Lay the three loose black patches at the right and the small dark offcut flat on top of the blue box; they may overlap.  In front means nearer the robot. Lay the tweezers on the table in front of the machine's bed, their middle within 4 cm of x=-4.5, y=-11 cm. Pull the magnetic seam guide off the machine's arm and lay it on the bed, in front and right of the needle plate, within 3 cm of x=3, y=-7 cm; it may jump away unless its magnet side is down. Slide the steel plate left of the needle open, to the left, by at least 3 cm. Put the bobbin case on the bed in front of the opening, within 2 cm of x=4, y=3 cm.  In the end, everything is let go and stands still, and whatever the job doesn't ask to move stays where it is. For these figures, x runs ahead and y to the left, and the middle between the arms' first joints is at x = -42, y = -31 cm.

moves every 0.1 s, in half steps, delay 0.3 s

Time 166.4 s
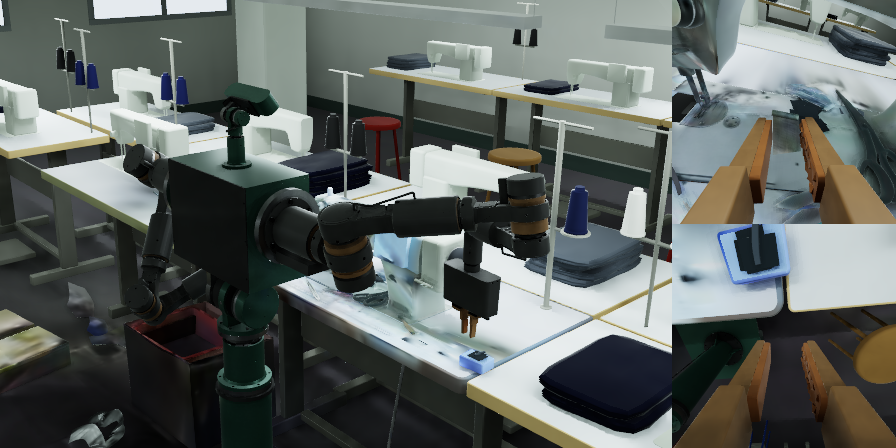C519 R573719676500600501557501418018e585630602 L491724814574537556566479427015e378732740

L498518512493508520500
L497518513492508519500
L497518513492508519500
L497518513493506520500
L498518514493506520500
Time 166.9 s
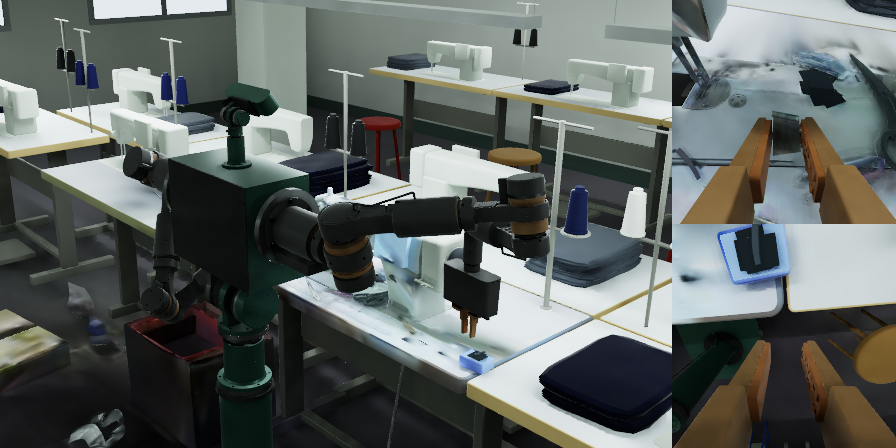C519 R573719676500600501557501418018e585630602 L490730816569555547563487424015e389734745

L500520516492508522500
L500518516492506519500
L500518516492506519500
L498522514492508522500
L498518514493506520500
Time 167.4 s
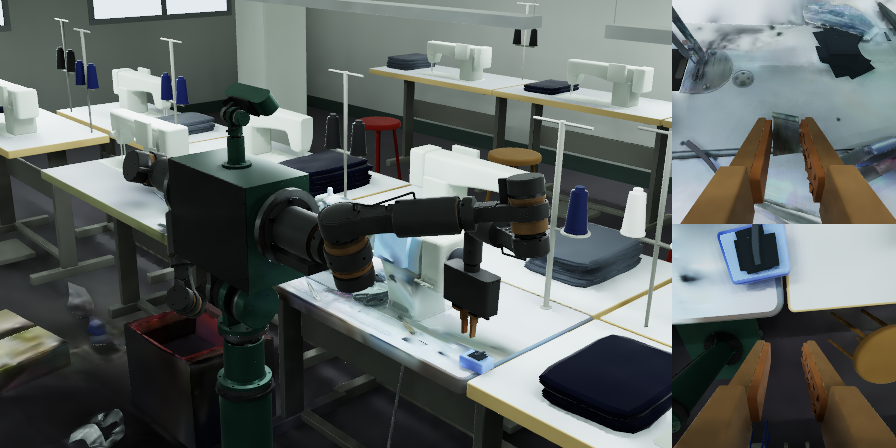C519 R573719676500600501557501418018e585630602 L488736820559572538560493420015e402734752

L500518516493506520500
L500520516492508522500
L498518514493508520500
L501512508497504510500
L503506505
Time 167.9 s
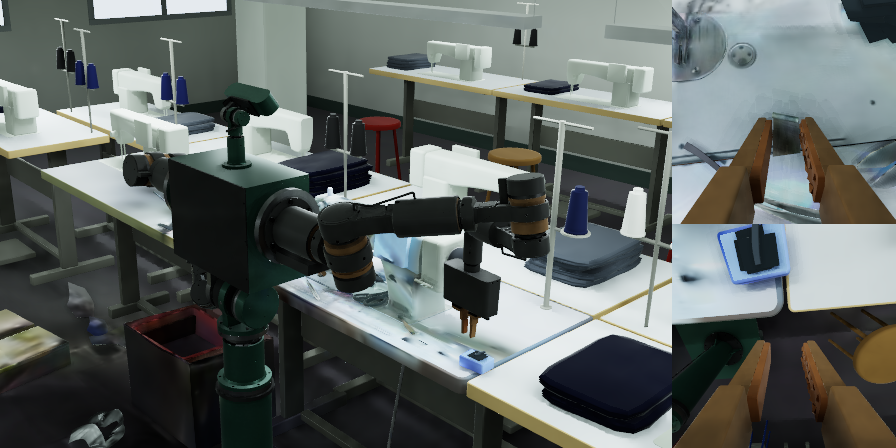C519 R573719676500600501557501418018e585630602 L487743823544585528555498417015e413732759

L502506501
L502508501
L502508501
L500508500
L500504500500500500516
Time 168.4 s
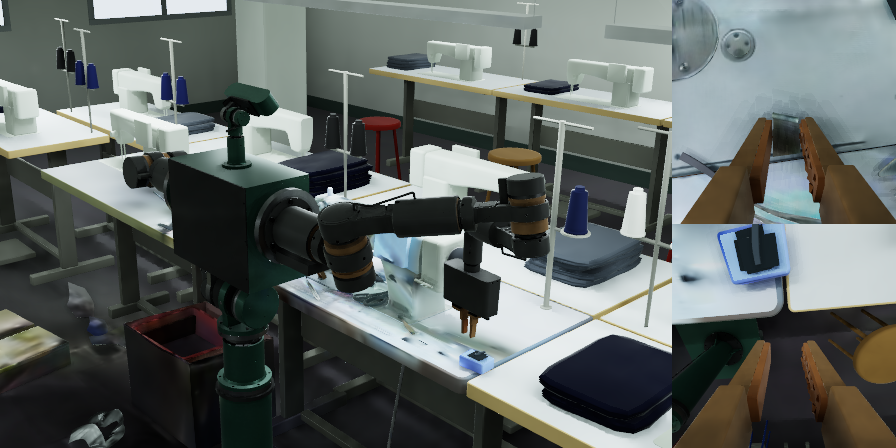C519 R573719676500600501557501418018e585630602 L488745824539589525553500415015e418730763

L500502500500500500516
L500500500500500500510
hold
hold
hold
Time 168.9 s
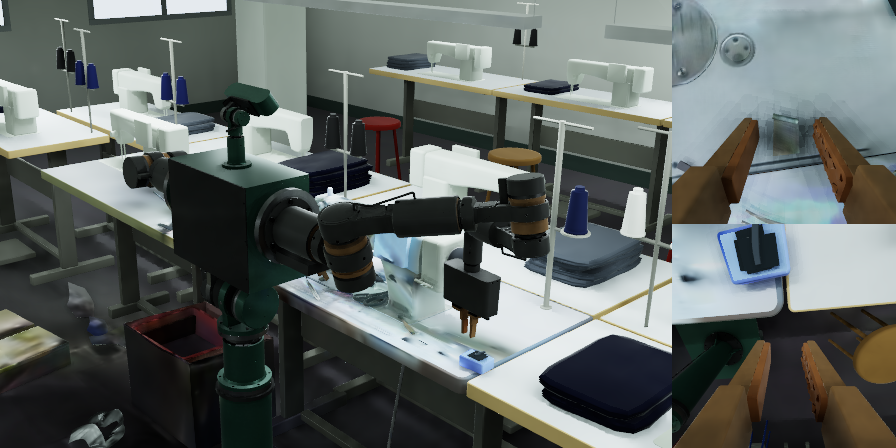C519 R573719676500600501557501418018e585630602 L488746825540588525553500415030e417731763

L481468479
L462436458
L479452459501502496506
L497482469502504494506
L499494470502504494500
L500494472502504494500
L500494472502504494500
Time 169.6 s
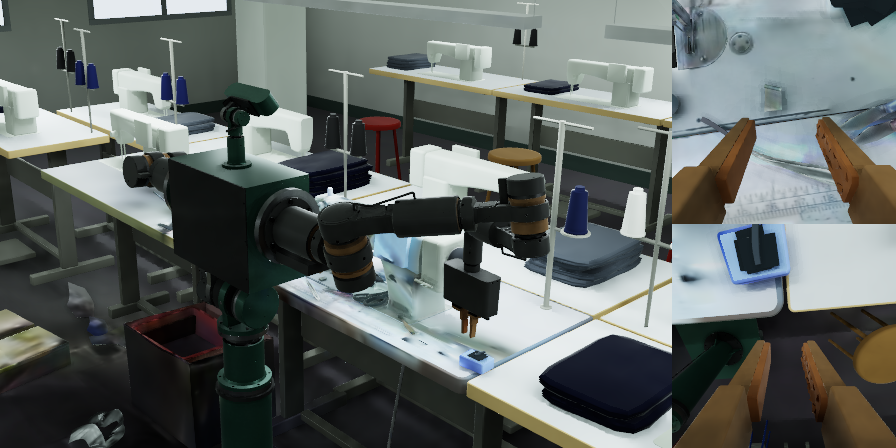C519 R573719676500600501557501418018e585630602 L484737818541588525552500415034e418730760

L499492473502504494500
L503498471502504494510
L508502472504506493510
L508504472504506493500
L508504472504506493500
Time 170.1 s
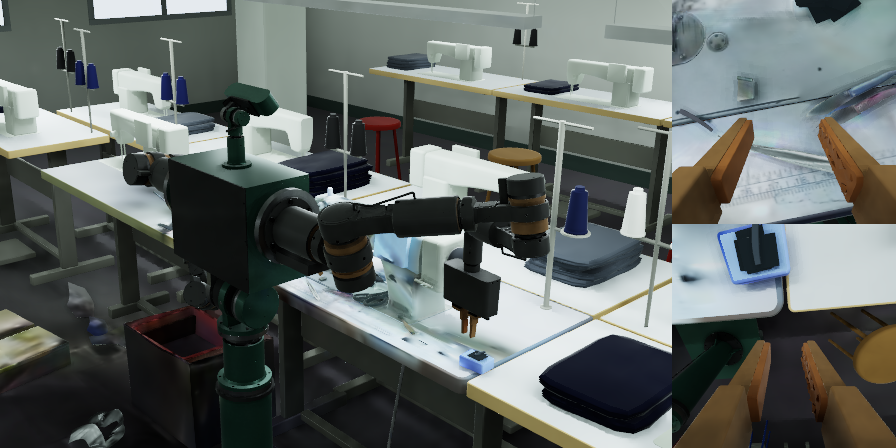C519 R573719676500600501557501418018e585630602 L484736810547585526549500413039e412731755

L509504474504506493500
L508504475504504493500
L505504478502504494500
L502504486
L502502488503502497510
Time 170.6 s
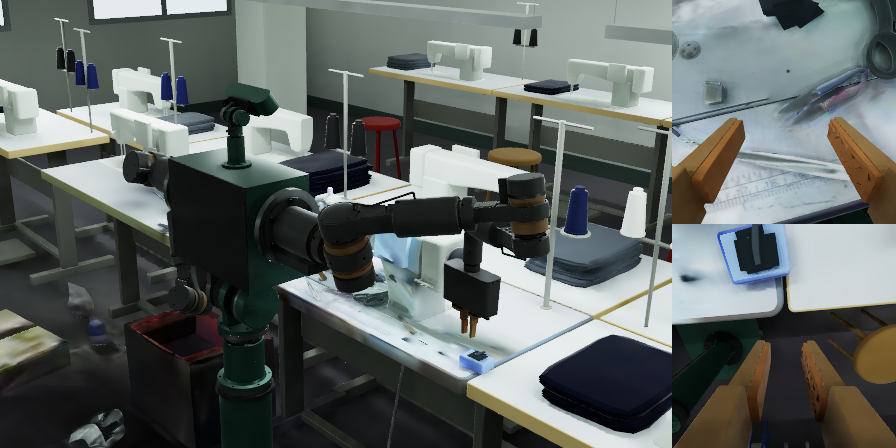C519 R573719676500600501557501418018e585630602 L487736804554580526545499410046e404733752

L506502487504502495510e482496477
L504504485503504497500e483494473
L503502484501504496500
L503502487
L503504487501502498500
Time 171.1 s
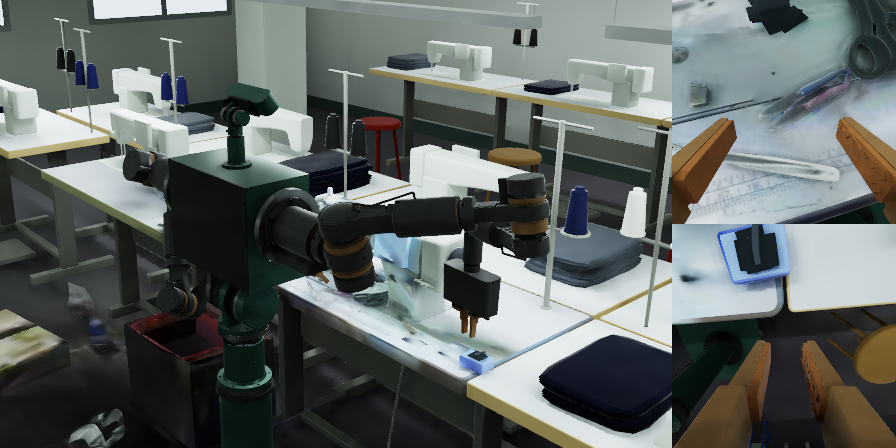C519 R573719676500600501557501418018e585630602 L488736800558577527543500410056e399734749

L503502490503502497500
L502500491e490492478
L502502491500502497500e493490474
L502502491
L501502493501502498500
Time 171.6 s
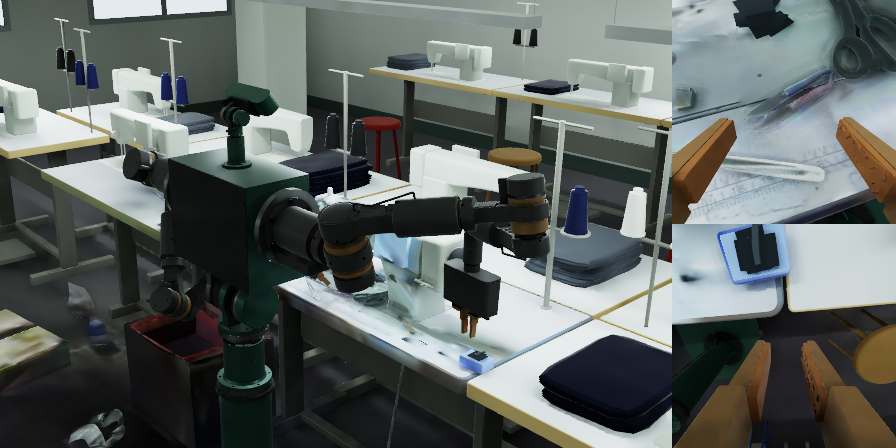C519 R573719676500600501557501418018e585630602 L489737797561574527541500409056e395734747

L502500494
L501502493e494492482
L502500494501500498500e495490478
L501502496
L501502496501502498500
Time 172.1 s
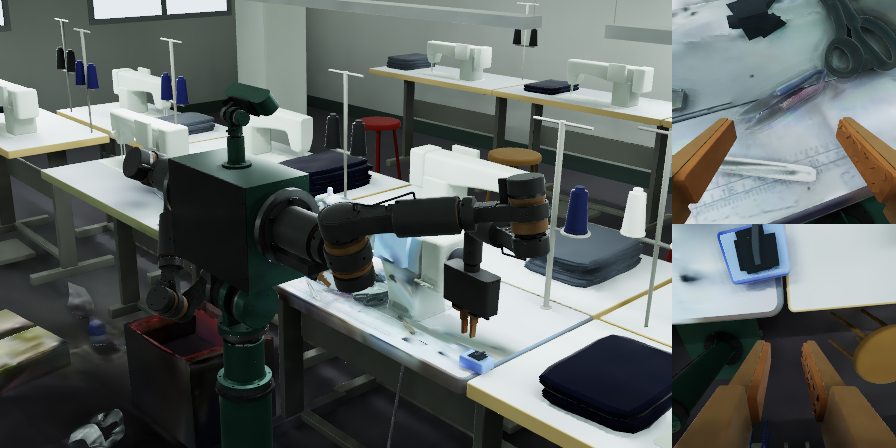C519 R573719676500600501557501418018e585630602 L489737796563573527540500408056e394733743

L501500496
L500500494e496492483
L502500494500502497500e498490480
L502502494
L501502496
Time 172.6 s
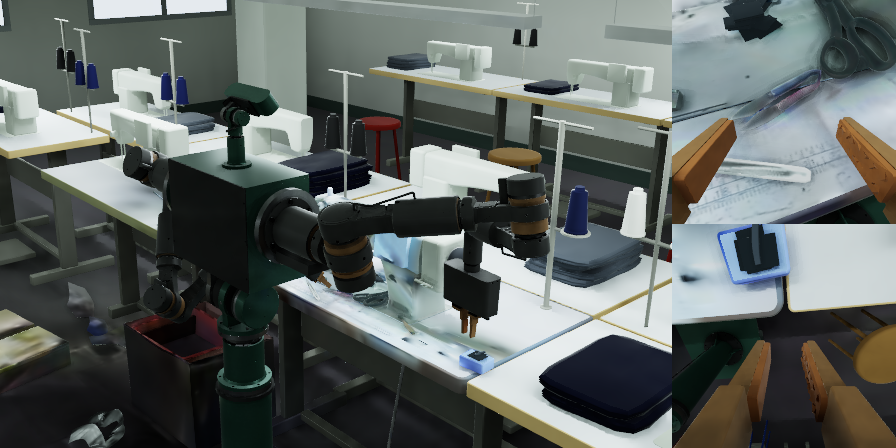C519 R573719676500600501557501418018e585630602 L490737795564572527539500408056e392732741

L501500496
L501500496501500498500
hold
Le499494489
Le502494488
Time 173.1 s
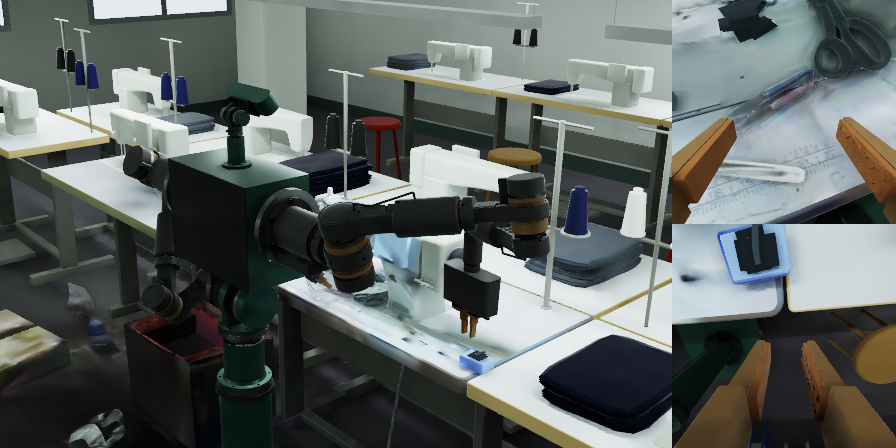C519 R573719676500600501557501418018e585630602 L490737793565571526538499408056e392730738

hold
hold
hold
L504514501e493502502
L512544505e482508509
